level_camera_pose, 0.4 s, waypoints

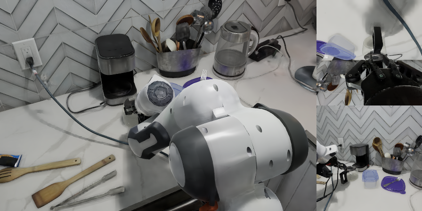R -66 774 815, -21 76 62, -94 1 -33, 42. Camera 896, 0 68 73, 100 0 0
R484694454479576562406501467042

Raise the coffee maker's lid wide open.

R467673479482577562404500472042
